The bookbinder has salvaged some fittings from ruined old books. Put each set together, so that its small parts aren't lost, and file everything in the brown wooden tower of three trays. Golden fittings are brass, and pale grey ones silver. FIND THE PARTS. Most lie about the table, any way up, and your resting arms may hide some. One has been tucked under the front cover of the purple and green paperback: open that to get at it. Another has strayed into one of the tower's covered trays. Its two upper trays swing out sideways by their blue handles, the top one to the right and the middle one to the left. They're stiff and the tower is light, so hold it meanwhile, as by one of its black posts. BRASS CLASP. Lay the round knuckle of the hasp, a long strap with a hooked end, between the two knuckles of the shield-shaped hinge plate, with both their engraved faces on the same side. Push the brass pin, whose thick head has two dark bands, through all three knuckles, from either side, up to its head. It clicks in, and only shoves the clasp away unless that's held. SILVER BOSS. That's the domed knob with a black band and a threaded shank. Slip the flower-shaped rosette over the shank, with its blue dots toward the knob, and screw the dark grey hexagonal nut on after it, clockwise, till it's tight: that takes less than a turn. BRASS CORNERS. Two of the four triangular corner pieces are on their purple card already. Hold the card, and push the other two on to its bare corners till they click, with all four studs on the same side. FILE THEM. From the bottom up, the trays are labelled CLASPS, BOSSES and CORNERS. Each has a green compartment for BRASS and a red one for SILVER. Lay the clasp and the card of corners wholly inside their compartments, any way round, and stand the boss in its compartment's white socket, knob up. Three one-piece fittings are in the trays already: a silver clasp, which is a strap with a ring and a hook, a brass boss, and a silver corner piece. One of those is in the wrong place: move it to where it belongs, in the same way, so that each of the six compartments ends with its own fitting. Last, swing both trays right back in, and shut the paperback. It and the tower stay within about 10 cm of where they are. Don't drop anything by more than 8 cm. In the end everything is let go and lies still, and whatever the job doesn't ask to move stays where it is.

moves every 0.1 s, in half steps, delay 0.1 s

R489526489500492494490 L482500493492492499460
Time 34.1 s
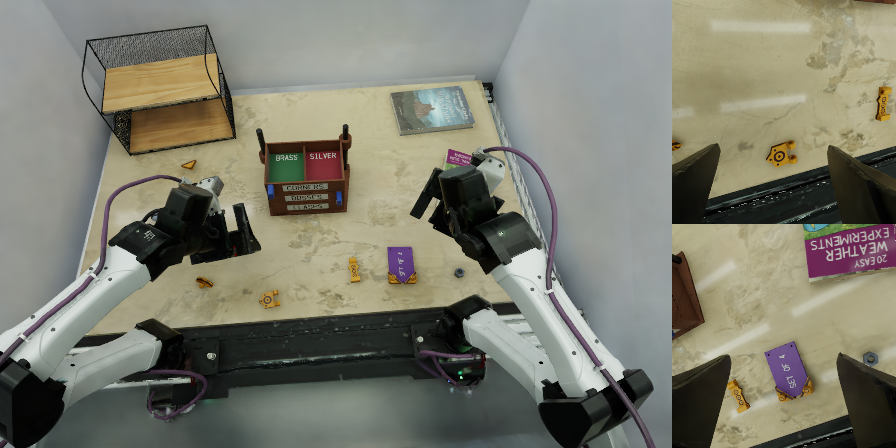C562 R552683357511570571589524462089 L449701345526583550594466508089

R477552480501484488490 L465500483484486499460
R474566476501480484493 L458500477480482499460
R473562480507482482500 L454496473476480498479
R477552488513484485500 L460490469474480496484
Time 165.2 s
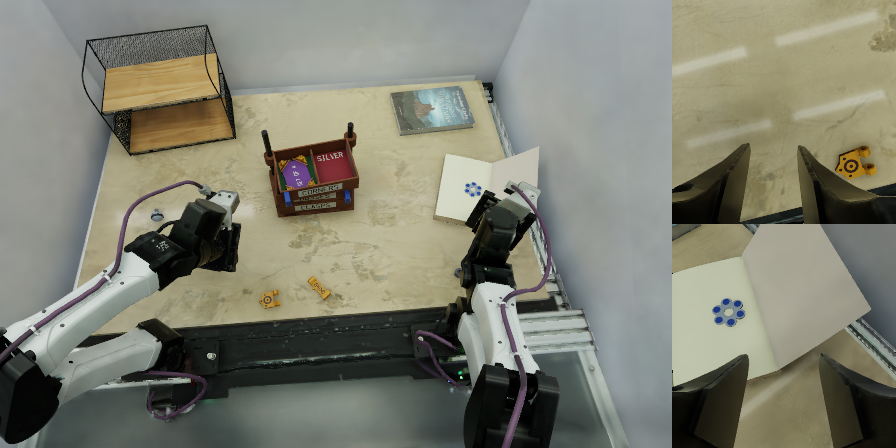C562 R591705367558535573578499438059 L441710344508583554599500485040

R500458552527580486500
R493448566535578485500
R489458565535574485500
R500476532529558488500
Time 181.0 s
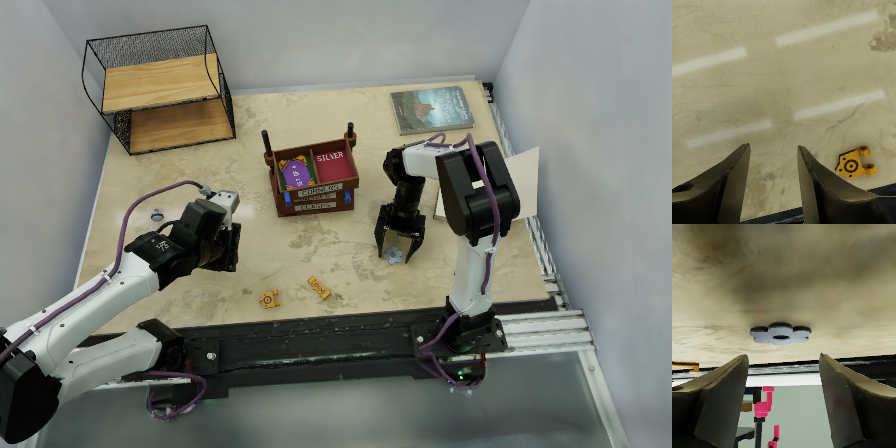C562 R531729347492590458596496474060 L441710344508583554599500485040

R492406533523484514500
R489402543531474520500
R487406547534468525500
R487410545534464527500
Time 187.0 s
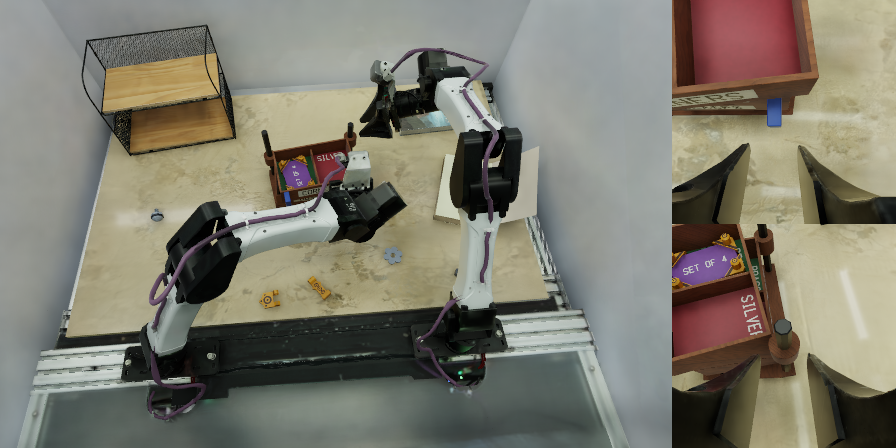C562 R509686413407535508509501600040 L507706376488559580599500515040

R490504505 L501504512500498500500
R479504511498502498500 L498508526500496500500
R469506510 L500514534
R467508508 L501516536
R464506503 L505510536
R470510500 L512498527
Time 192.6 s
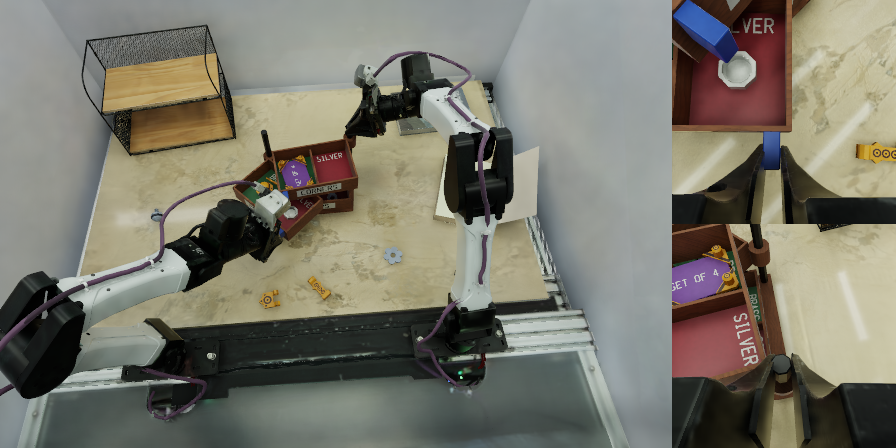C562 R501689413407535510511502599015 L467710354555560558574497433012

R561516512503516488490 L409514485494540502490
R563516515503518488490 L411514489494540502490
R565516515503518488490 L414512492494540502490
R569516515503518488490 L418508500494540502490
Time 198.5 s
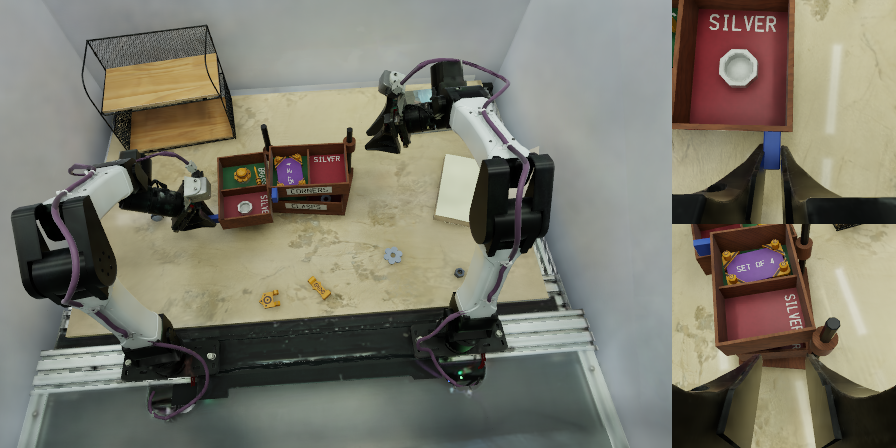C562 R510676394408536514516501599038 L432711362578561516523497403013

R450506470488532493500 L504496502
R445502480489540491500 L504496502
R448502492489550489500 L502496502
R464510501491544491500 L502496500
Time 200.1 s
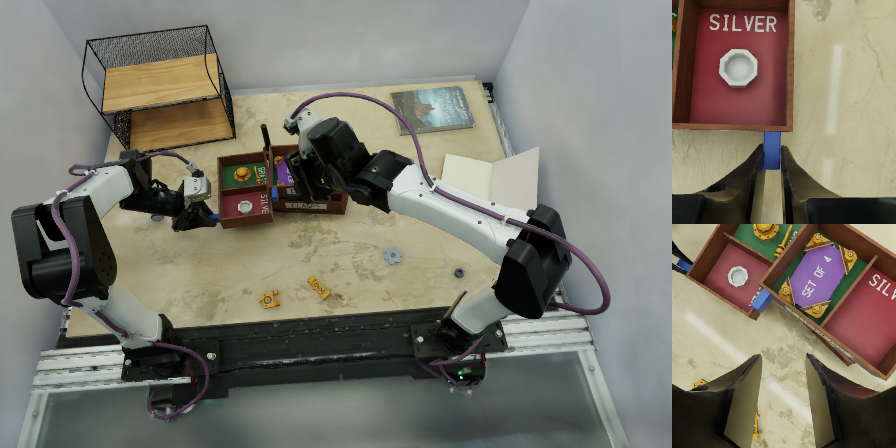C562 R476677369450565557580510559038 L432711362578561517523498403013

R472550520485572481500 L502496500
R472552524487572481500 L502496500
R474552526489568481500 L502496500
R480550525491560481500 L502496500
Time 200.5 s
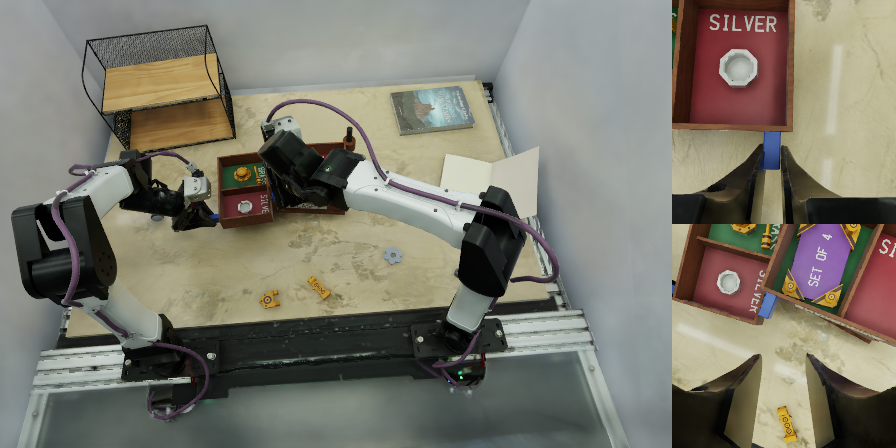C562 R468683369471573562593507535038 L432711362578561517523497403013

R490546521495554484500 L502496500
R505534520499540486500 L502496502
R505530518501534486500 L502496502
R505526518501530488500 L502496502
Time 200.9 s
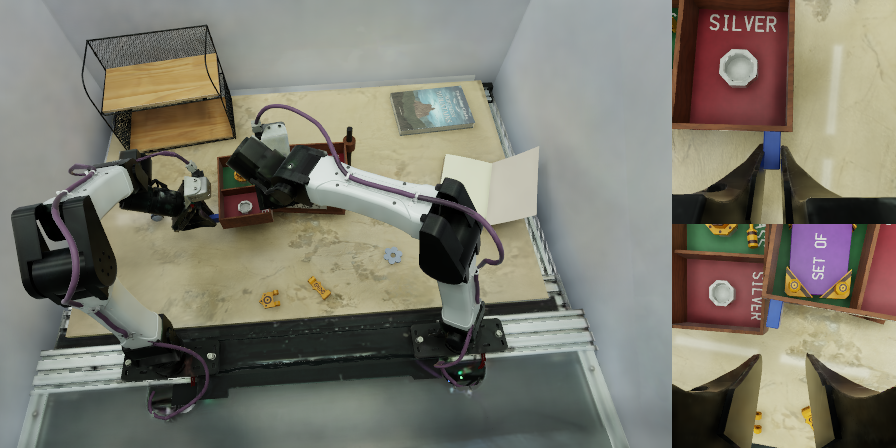C562 R466688369486578561598504519038 L432711362578561517523497403013

R495526520501528488500 L502498502
R495530518501526488500
R497532516501526486500
R499532516501524486500
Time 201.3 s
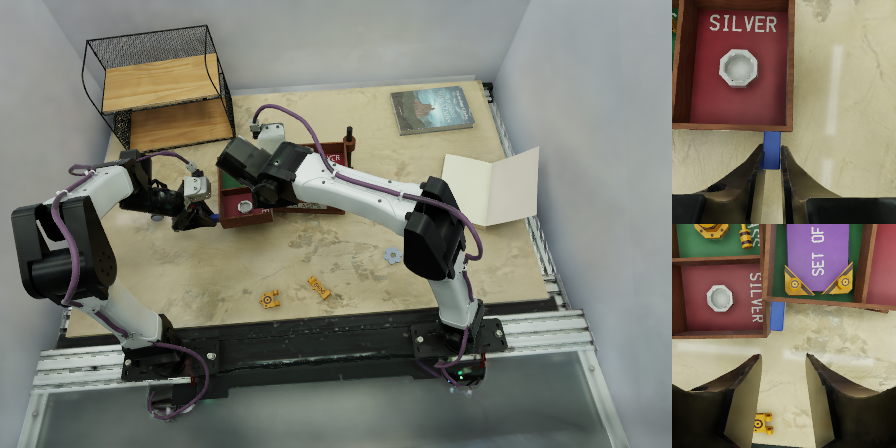C562 R464689370492579560599503510038 L432711362578560517523497403013

R501530516503522486500
R505526516505518486500
R509522517507514486500
R511518517507512488500
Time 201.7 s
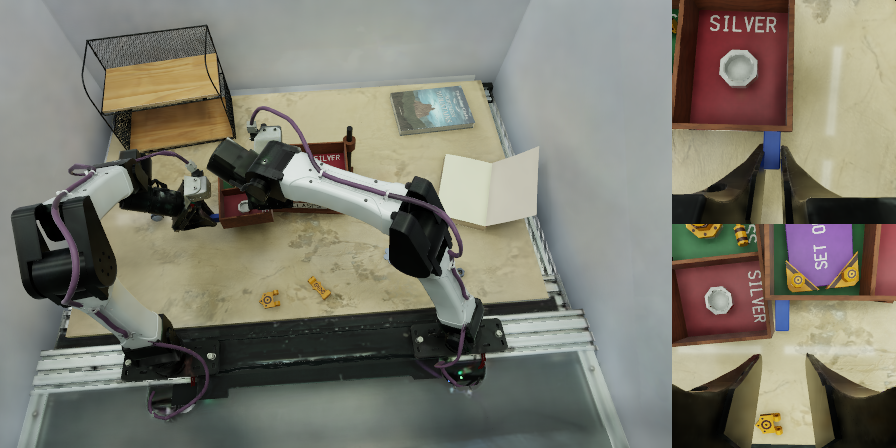C562 R463691370497581559600501504038 L432710362578560517523497403013

R509516519509510491500
R507516519509508491500
R505516520509508491500
R505516518507506490500
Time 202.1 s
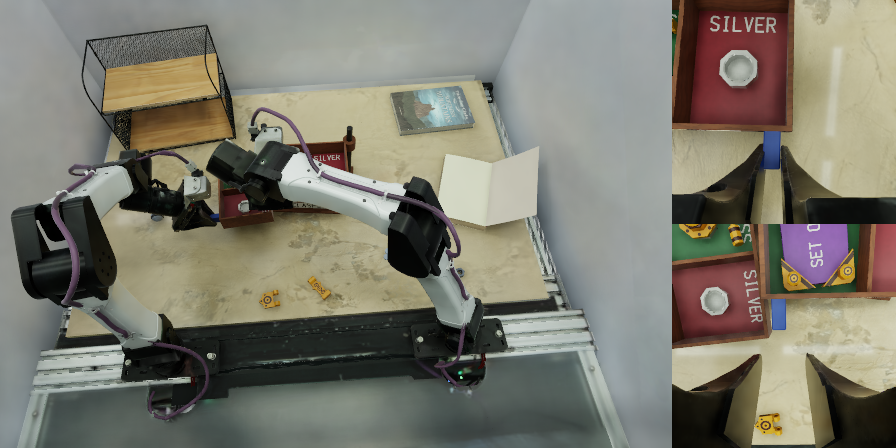C562 R464692370499580560600499502038 L432710362578560517523497403013

R503512512504506494500
R506504506
R504494504
R502494502
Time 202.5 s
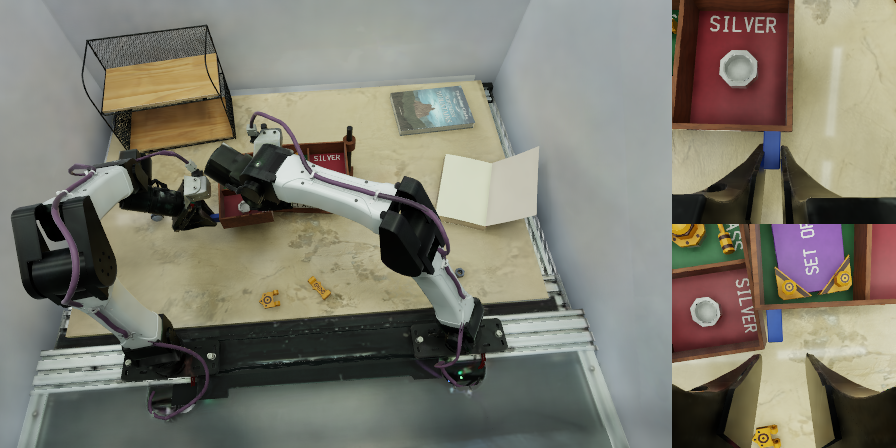C562 R464694372503579561600496500038 L432710362578560517523497403013

R500494500
R500496500
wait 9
R493500510500496500500
R487502519500494500500
R486510523500494500500
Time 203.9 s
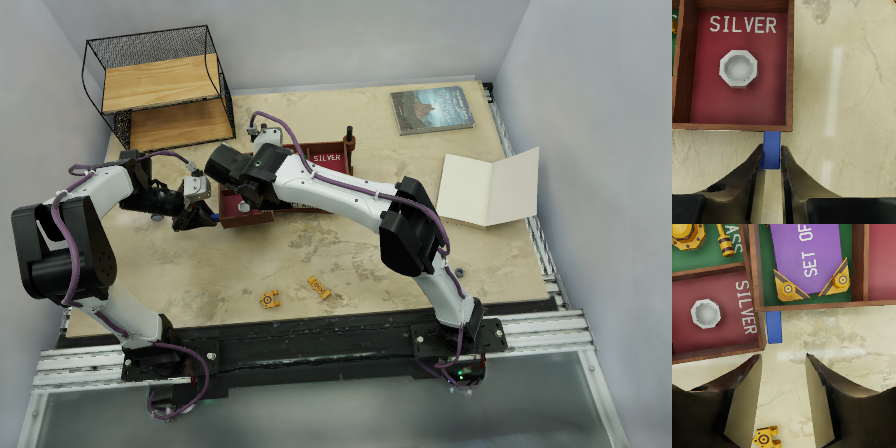C562 R464692373502578562600497500038 L432710362578560517523497403013

R488524525498494498500
R494542524496494496500
R493542520496496496500
R493542516496496496500
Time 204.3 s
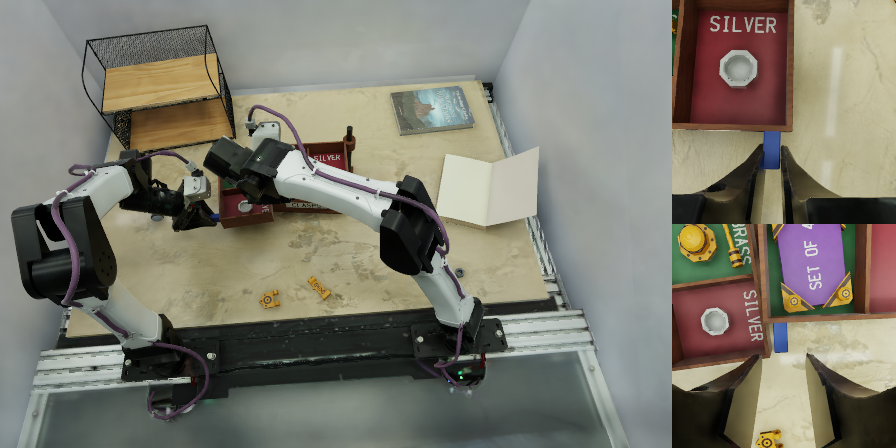C562 R463692375501578563600498501038 L432710362578560517523497403013

R493544514496496496500
R493548516496496496500
R497552518496496496500
R499552514494496494500
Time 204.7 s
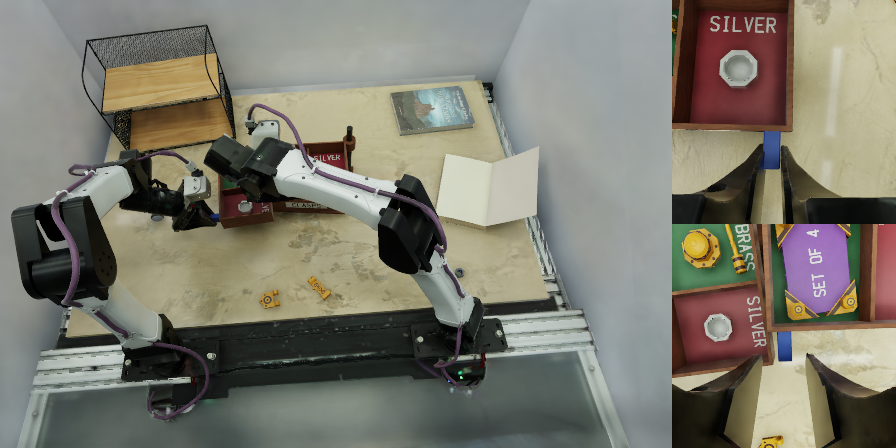C562 R462692377500577564600500501038 L432710362578560517523497403013

R499550510494496494500
R500546506494496494500
R498542504494496494500
R500542502494496494500
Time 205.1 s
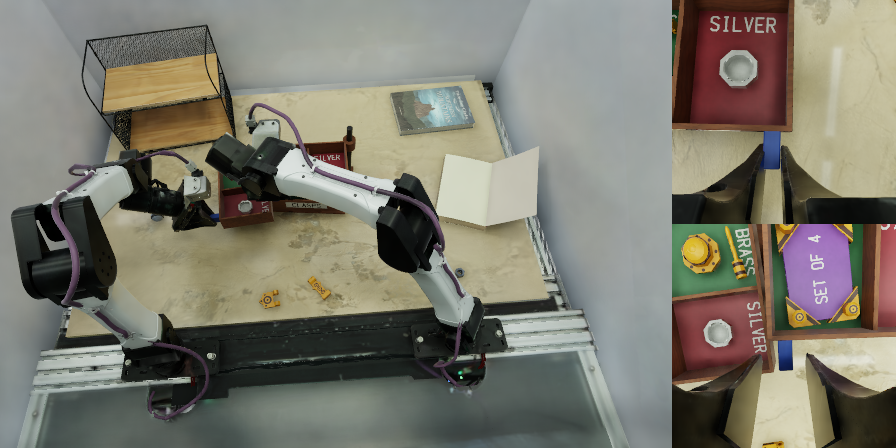C562 R462693378500577564600500501038 L432710362578560517523497403013

R502542502494496494500
R502538502494498494500
R502526500496498496500
R498510500
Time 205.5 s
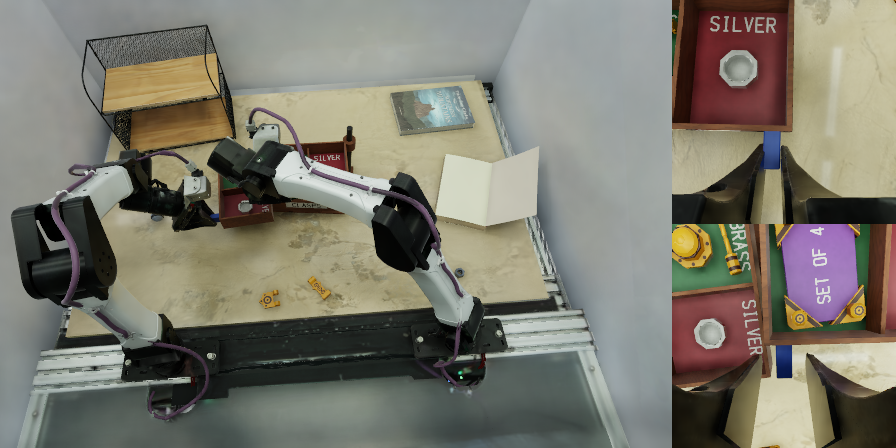C562 R462699378502579561600496502038 L432710362578560517523497403013

hold
R498492500
R500492500
R500492498
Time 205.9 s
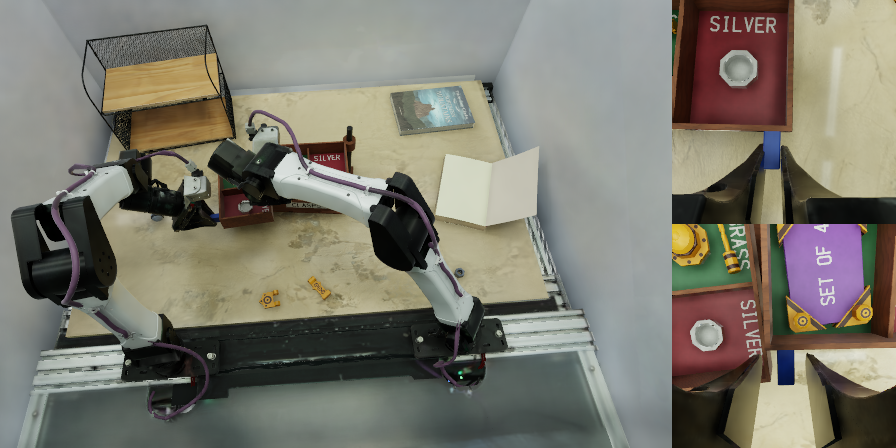C562 R462700378501579561600496503038 L432710362578560517523497403013

R500492498
R502492498
R502492498
R502492500
R502492498
R500492498
R502492500500500500462
R502494498500500500462
R502494500500500500476
R498494498500500502489
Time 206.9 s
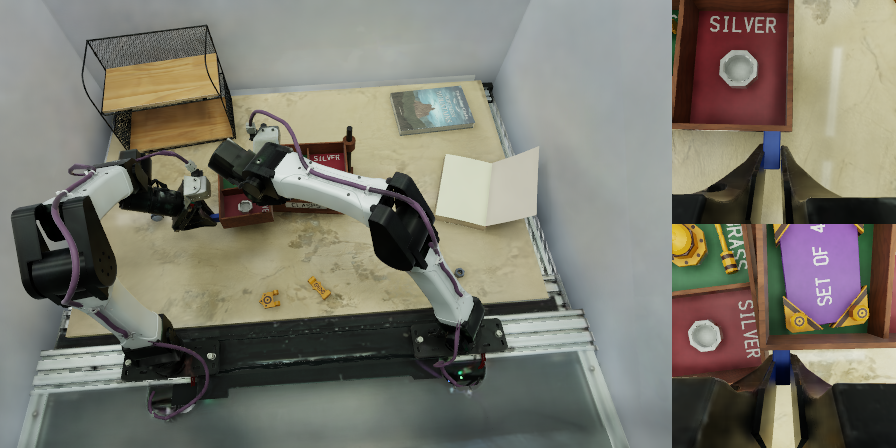C562 R462700378502579561600496503012 L432710362578560517523497403013

R498494500500500502489
R498494498500500502488
R521494482500490500490 L500498502
R545496463500478496490 L498496504
R547496463500478496490 L498496504
R561496458499472490490 L498498506
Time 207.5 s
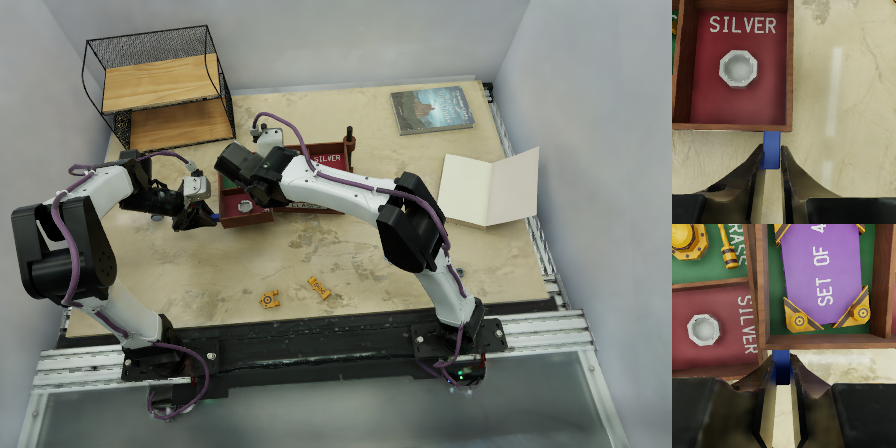C562 R465699375496579561600499509012 L433710362579559516522497403012

R567500459501470490490 L493500508502498504490
R558502468501474488490 L489502511502498506490
R567502465501472488490 L489502511504498506490
R573502465501472488490 L487504515504498506490
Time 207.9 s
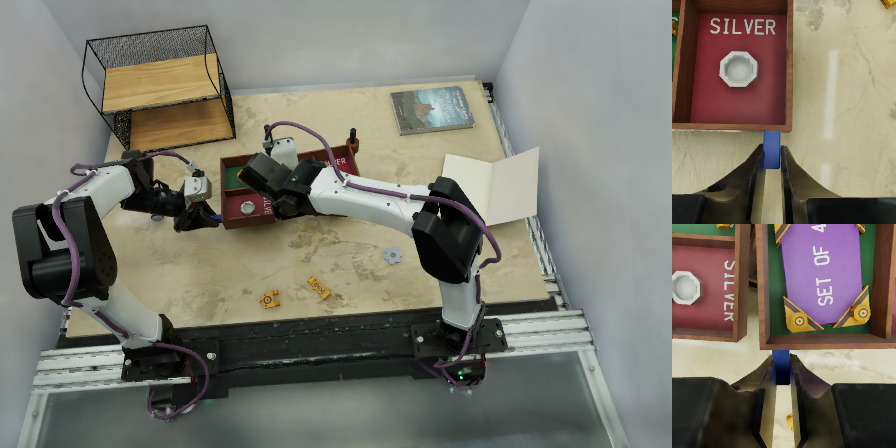C562 R472699368488580559598499521012 L434709361580558515521496402012

R589504460503464488490 L487504517505498508490
R597504461501460488490 L489504517504498506490
R599502469501460488490 L489504517503498508490
R598504477503462488490 L487504519505496508490
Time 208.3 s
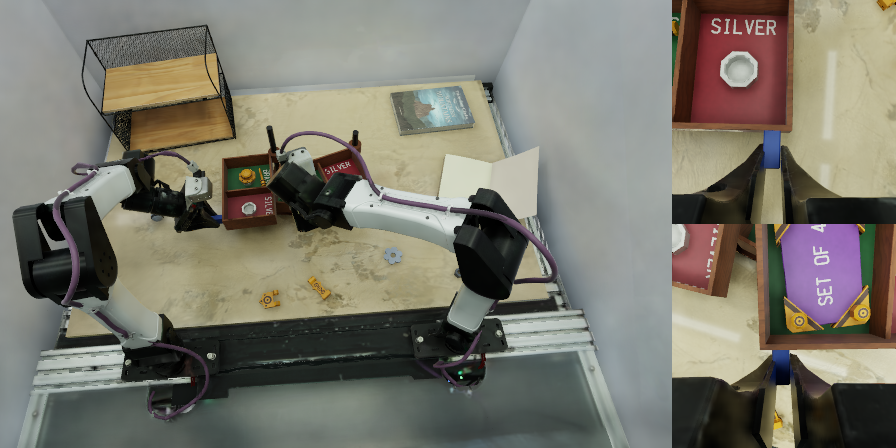C562 R482699360475580555591500541012 L435709361580558514521496402012

R601504485503462490490 L485506519505496508490
R603504489503464490490 L484506521505498508490
R605504496503464490490 L484506521505498508490
R604504502505466490490 L484508521505498508490
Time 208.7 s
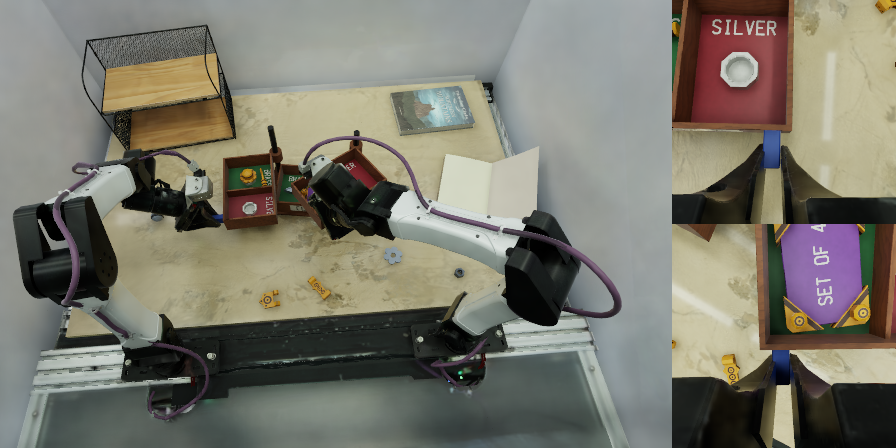C562 R494698355463580548580501560012 L435709361581557514520496402013

R604506508505466490490 L483510519505498508490
R605506514505468490490 L485512517503498508490
R605504520505468490490 L485512515503498508490
R607504524505470492490 L485512515503498510490
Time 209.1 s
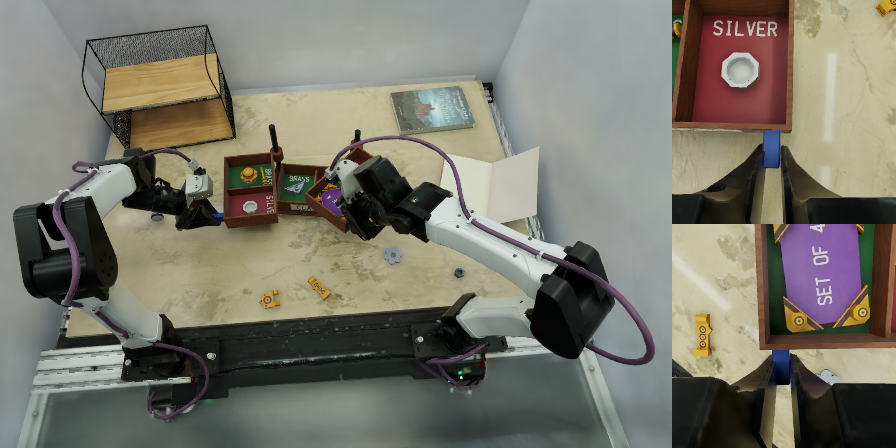C562 R507698354452579539565502576012 L436708362581557515521496402013

R606506530505468492490 L485514515503500510490
R606506532505468492490 L485514513505500510490
R602506533505466490490 L485514511503500510490
R600506535503466490490 L487512507503500510490
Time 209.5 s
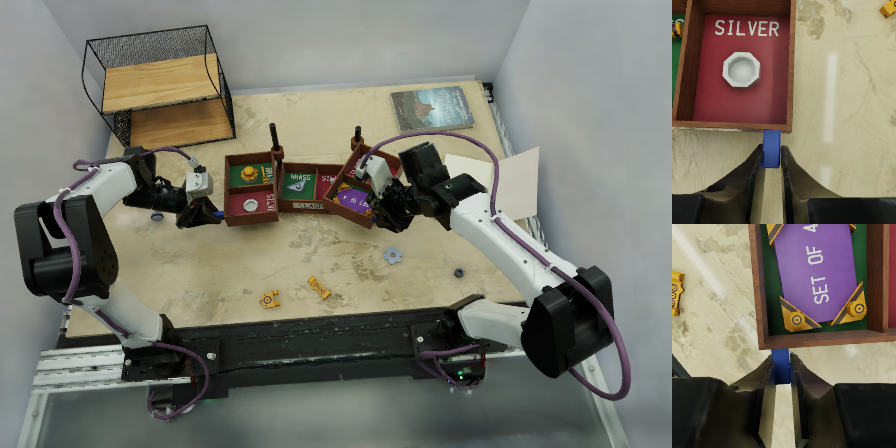C562 R520697356445577531550501586013 L435708363581557515521496402013

R597502543503464490490 L488512505501500508490
R597500549503464490490 L492510503501500508490
R595498551503464490490 L492508501502502506490
R587496548501468490490 L494506500500502506490
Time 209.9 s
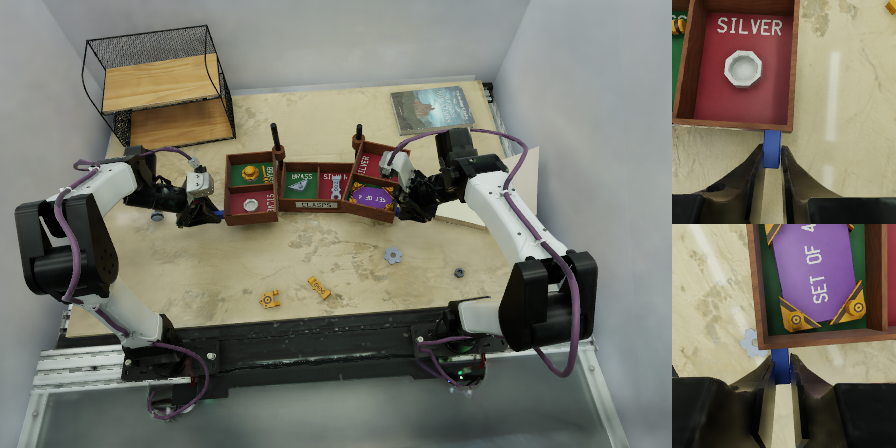C562 R532698361439577521533500595013 L435709364580558516521497402013

R573496541501474492490 L496504498
R564496535501478492490 L498502498
R556498530501482492490 L498502496
R552496530501486492490 L500500496
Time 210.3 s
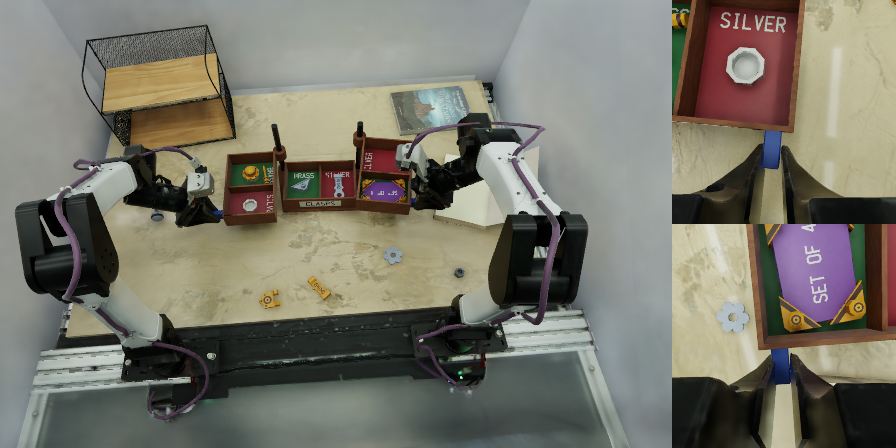C562 R539698365437577512519500598013 L434710364579560516521498402014

R546498529500488494490 L502500494
R542498527500492494490 L502500494
R540500525500494494490 L504498494
R536498523500496494490 L504498494
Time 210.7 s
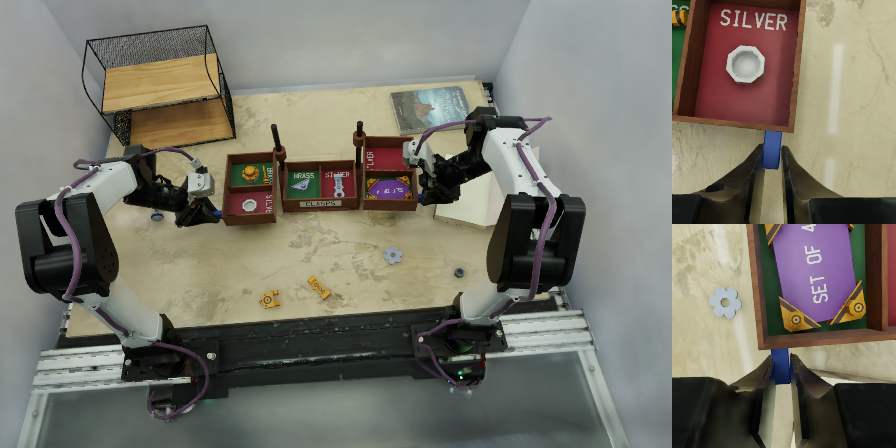C562 R542698368437577508512500599013 L434710365578561516521498402014

R527498518500498496490 L511496493
R517498513498500500490 L515496491496502494490
R513498513 L515496491496502494490
R515500513 L515496491496502494490
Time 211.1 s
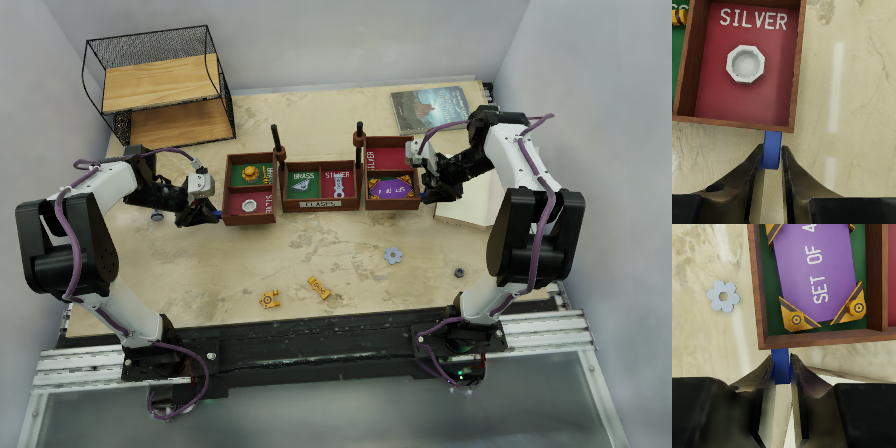C562 R543698368437577507510499600013 L434710364578561516521499402014

R515498513 L515496491496502494490
R515498513 L515496491496502494490
R515498513 L515496491496502494490
R515498515 L513496491496502494490
R513500513 L513496491496502494490
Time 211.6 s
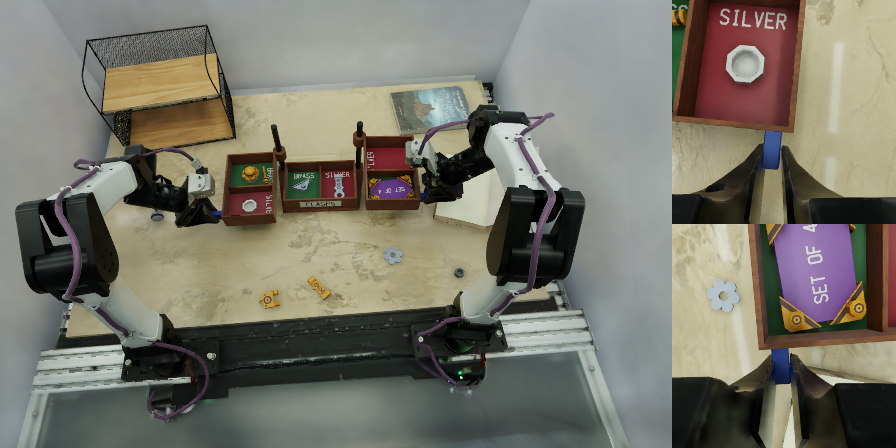C562 R544697368437577506509499600013 L434710364578561515520499402014

R511500509 L511496493496500494490
R510500505498506500490 L509498493496500496490
R508500505498506500490 L506498494496498496490
R506500504498506500490 L504498494496498496490
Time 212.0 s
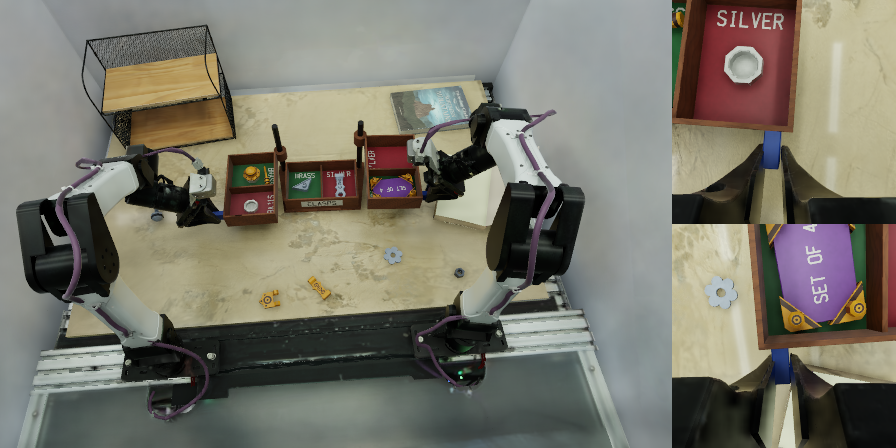C562 R545697369437577506508500600013 L435710364578561514519499402013

R504500504 L502498494496498496490
R502500504 L502498494496498496490
R502502504 L502498494
R502502504 L502498496
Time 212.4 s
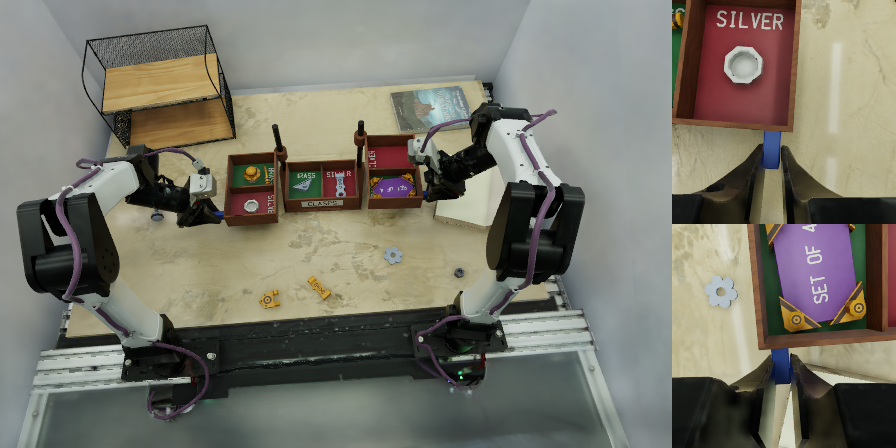C562 R545697369437577506509500600013 L435710364578561514519499402013

R502502502 L502498496
hold
hold
hold
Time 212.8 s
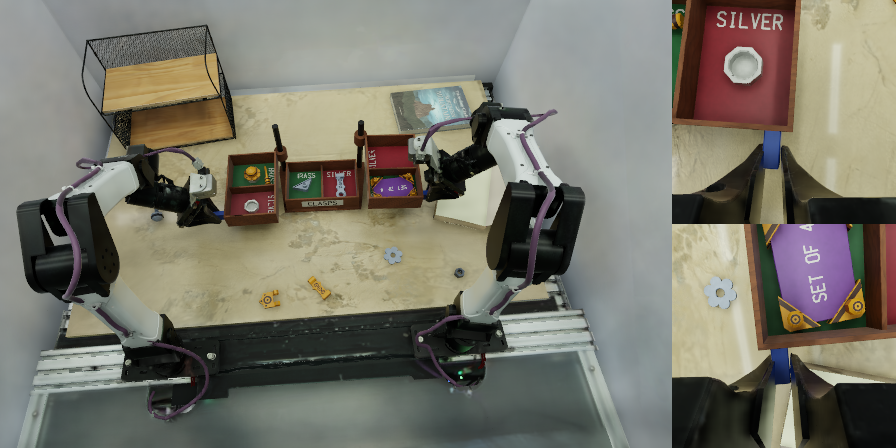C562 R545697369437577506511500599013 L435710364579560514519499402013

hold
hold
R500500500
R498500498 L500500498500500500490
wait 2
R498500498500498500526 L500500500500500500526
R500500498500498500526 L500500500500500500526
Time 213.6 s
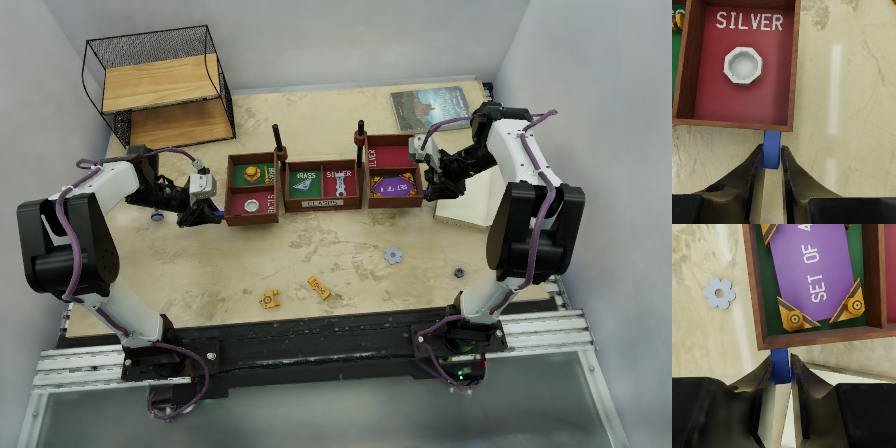C562 R545697370437578507512501599014 L435710364579560514519499402014

R498500498500496500523 L500500500500500500524
R480498493502488504500 L508502497
R473498488500486506500 L510502495
R475498488500488506500 L510502495
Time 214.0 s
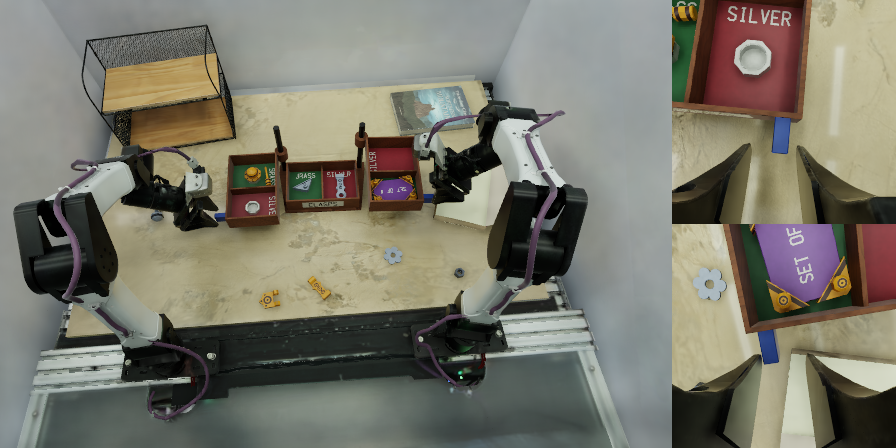C562 R548698371440579510516500599038 L433710365578560517522499402038

R479498488500488506500 L510502495
R499476490500492504500 L488484493
R517454487498494504500 L465464491498498502500
R523446482496492496505 L448458492500490500500
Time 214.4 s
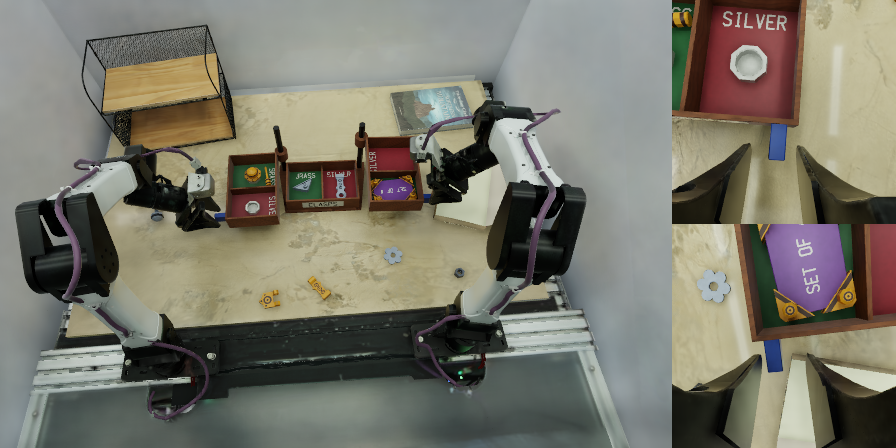C562 R547695370439579508511498599038 L434709363579560514519498402038

R522452474495490488505 L440456500502480500500
R509480455488484475513 L446472500506470498500
R502496444485478463510 L456482503506462498500
R490502439487474455515 L462498503506454496507
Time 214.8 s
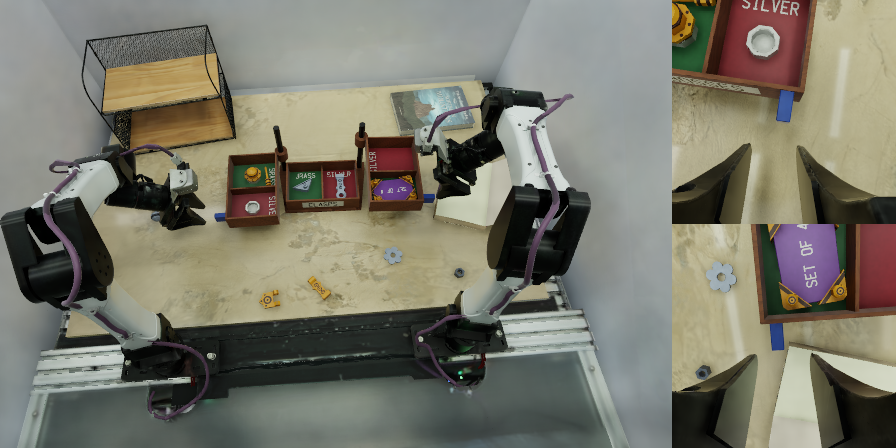C562 R548690368444583503504499600052 L426705364577559525531500405038

R484496439494472449508 L459506511506448494507
R476488438502476448506 L454508521508444495507
R469488434506480446500 L452508529510442495500
R463494429508486448500 L452504533510444495500
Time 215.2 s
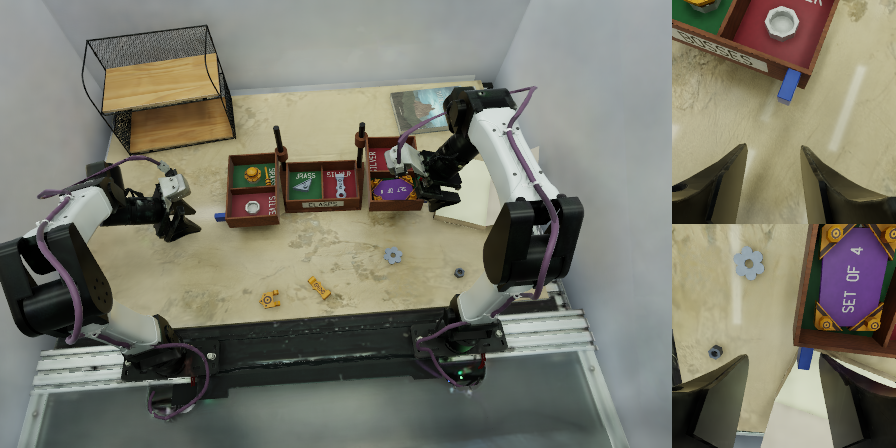C562 R540688359462592495482498598060 L422707363570557543553499415046

R463502429510492451500 L452502533510448497500
R474508442509498457500 L454500533510454499500
R485536459508506467500 L452502531510454501500
R494564475510512475500 L448504530510452503500
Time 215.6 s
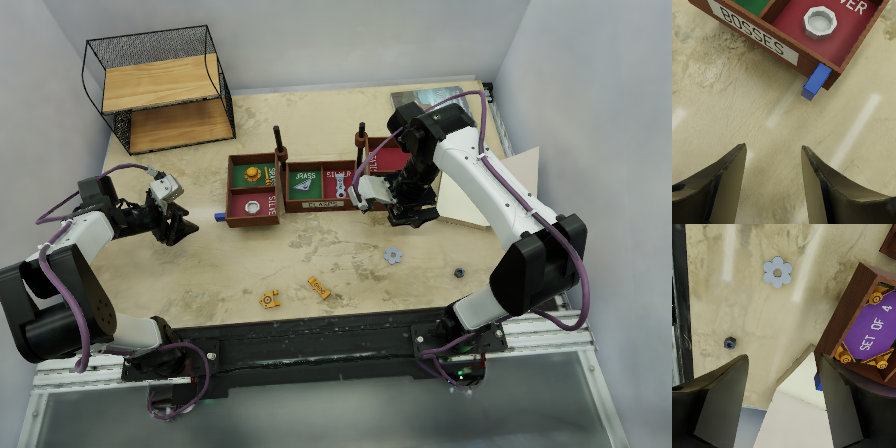C562 R531688348480598495469499595060 L419708365562553558569498428046

R501570486509514481500 L448504528508456505500
R500578502509514489500 L446502528508456507500
R499580514510514497500 L444502528508456507500
R501592518510514501500 L444504526508454507500
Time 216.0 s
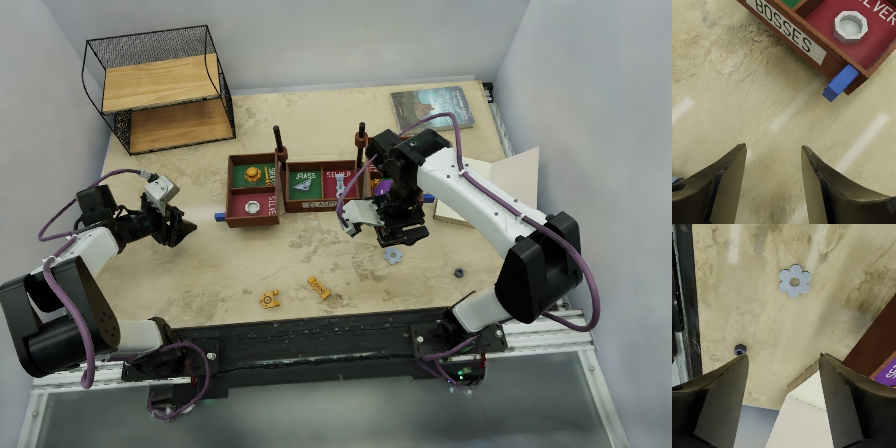C562 R531700344487599494471502596060 L416710366553551568580498440046

R501572516508510501500 L448500522508460507500
R497572520510510503500 L448498524508460507500
R494580522508510503500 L444498524510458507500
R497600516504510502500 L442500524510456507500
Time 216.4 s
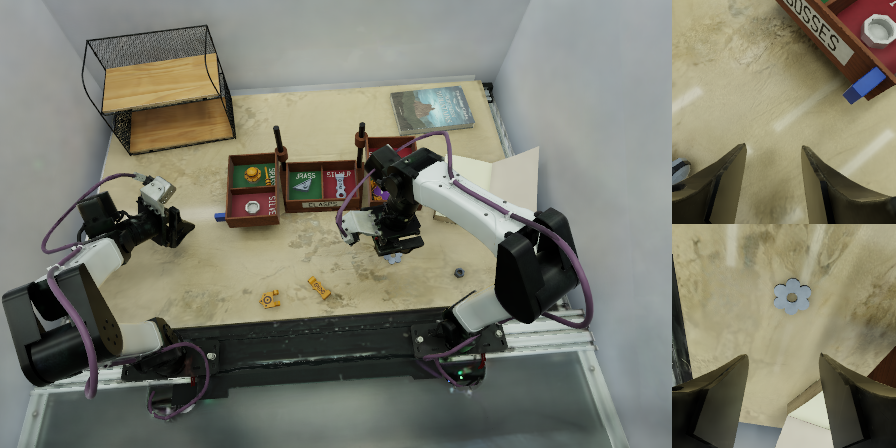C562 R530710344486599496472500596060 L413711368543551575587497451046

R499584512502510502500 L446498522507460509500
R497554514504508502500 L440496526510454507500
R495524514506508504500 L434496527512446507500
R499514510504508502500 L428500523514438507500
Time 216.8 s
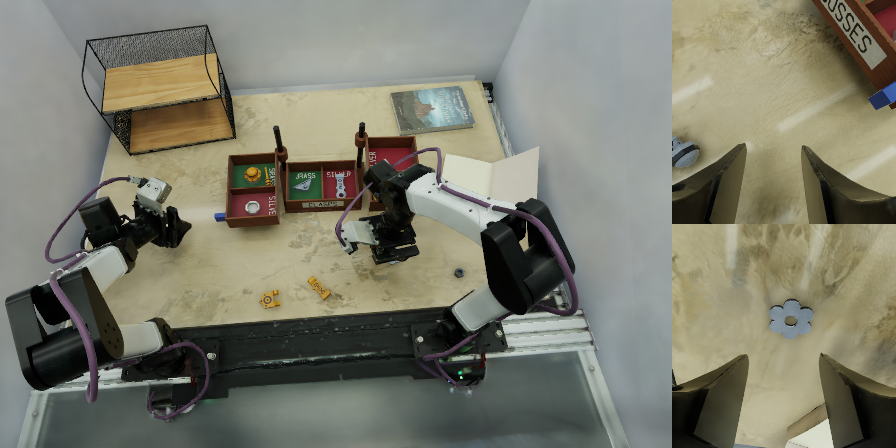C562 R529719345485599496472499596060 L408713369532550580594497465046

R504514502502508500500 L424500525514432505500
R508514501500508498500 L424492529516430507500
R508514499500508498500 L423486533518430507500
R508512497498506498500 L424486529518432505500
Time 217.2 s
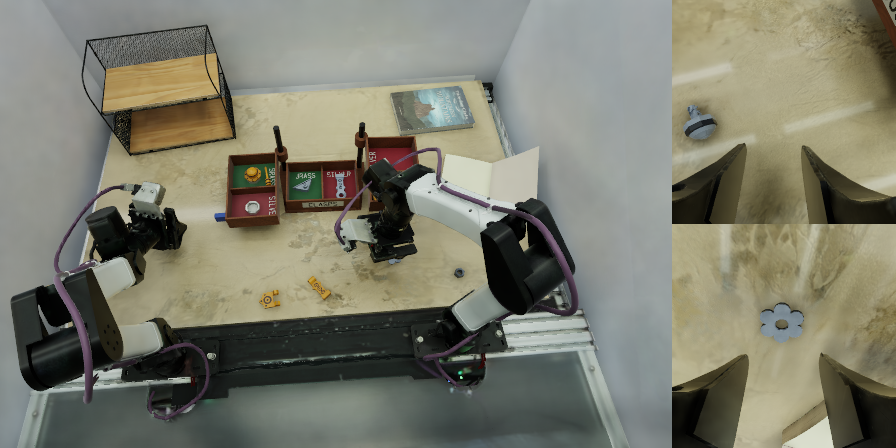C562 R529720346484599497473498596060 L403717370511550586599497489046

R508510499 L426490525516436505500
R506506500 L430490521516442505500
R506504502 L441486518514454507500
R504502500 L445484516516458507500
